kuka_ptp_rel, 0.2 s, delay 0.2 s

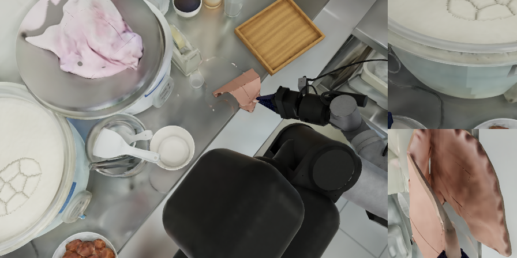R joints 56 -22 -28 -115 -116 41 -76, 152 -415 61, 81 7 -58, -58 9 -81, 9. L joints 45 67 59 -123 110 50 118, 346 404 300, 76 -33 -57, -41 -91 -2, 103. Camera 117 -4 1072, 14 -19 -97, -80 -60 0

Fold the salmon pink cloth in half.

R: PTP_REL {A1 0.14, A2 -0.84, A3 0.99, A4 -0.34, A5 2.26, A6 -1.41, A7 1.00}
R: GRIP(0.0)
